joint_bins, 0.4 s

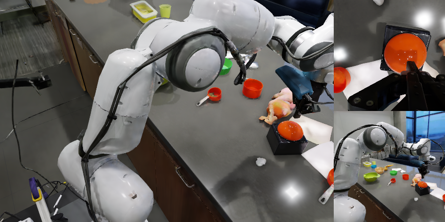R joints 17 25 -27 -92 13 115 12, 669 -67 169, -1 -1 -100, 43 90 -1, 0. Camera -50 -331 786, 40 60 -69, 83 -56 0

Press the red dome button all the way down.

128 134 128 125 132 136 126 0
